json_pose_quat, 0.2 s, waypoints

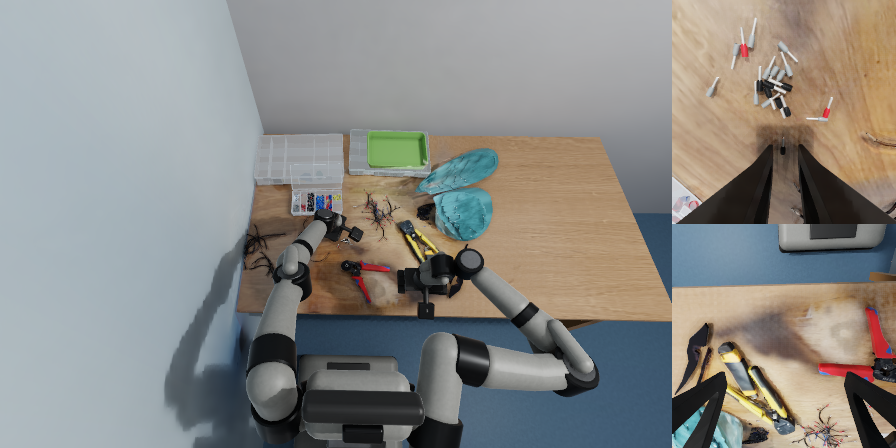R 311 -194 177, 0 -3 -100, 3 100 -3, 89. L 554 69 16, 0 0 -100, -93 38 0, 19. Camera 12 34 1179, 46 2 -89, 2 -100 -1
{"right": {"position": [0.311, -0.194, 0.177], "rotation": [0.001, -0.014, -1.000, 0.015], "gripper": 0.089}, "left": {"position": [0.554, 0.069, 0.016], "rotation": [0.003, 0.558, -0.830, 0.001], "gripper": 0.019}}

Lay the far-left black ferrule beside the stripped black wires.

{"left": {"position": [0.555, 0.067, 0.012], "rotation": [0.001, 0.556, -0.831, 0.005]}}
